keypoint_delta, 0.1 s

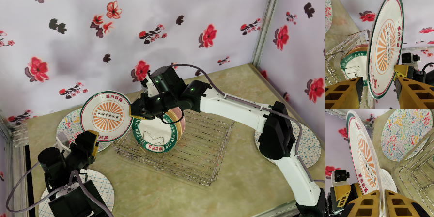R -100 736 656, -82 56 11, 56 76 34, 4. L -212 764 577, 44 8 89, 14 -99 3, 41. Camera 964, 0 73 68, 100 0 0

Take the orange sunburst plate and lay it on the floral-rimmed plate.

R497502498504504498499497495 L497510506492495505493505503
